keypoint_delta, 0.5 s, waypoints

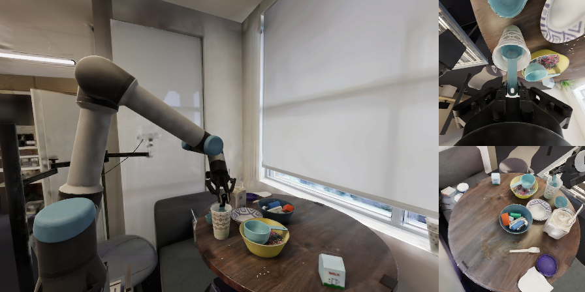R 15 261 636, 16 73 -67, 97 1 24, 20. Camera 430, 0 9 100, 100 1 0

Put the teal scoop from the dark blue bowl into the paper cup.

R501517500518499505479499495
